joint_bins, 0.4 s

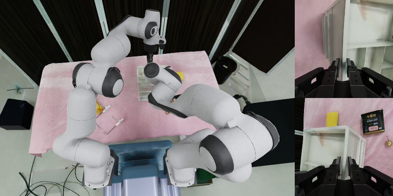R joints 28 -26 -5 -157 -39 143 91, 417 -127 262, 41 -20 -89, -91 -14 -39, 14. L joints -16 37 -15 -72 0 87 12, 552 -64 247, -38 5 -92, -92 -7 38, 14. Camera -161 -29 1145, 47 -2 -88, -2 -100 1

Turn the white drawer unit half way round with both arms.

133 112 123 136 139 111 100 0 129 122 129 140 122 112 119 0
